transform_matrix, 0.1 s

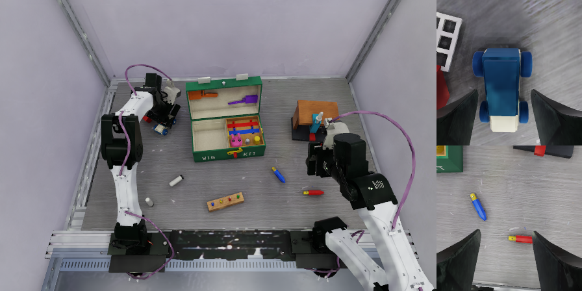R 208 -273 215, 76 7 -64, 9 -100 0, 59. L 490 268 31, 34 -15 -93, -50 -86 -5, 60. Camera -159 17 955, 50 2 -87, 0 -100 -2
right matrix: 0.639 0.092 0.764 0.208 0.061 -0.996 0.068 -0.273 0.767 0.003 -0.642 0.215; gripper: 0.059
left matrix: 0.795 -0.502 0.341 0.490 -0.481 -0.864 -0.149 0.268 0.369 -0.046 -0.928 0.031; gripper: 0.060

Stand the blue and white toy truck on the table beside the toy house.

right matrix: 0.640 0.091 0.763 0.208 0.061 -0.996 0.068 -0.273 0.766 0.004 -0.643 0.215
left matrix: 0.794 -0.495 0.353 0.493 -0.477 -0.867 -0.144 0.268 0.377 -0.054 -0.925 0.031; gripper: 0.019
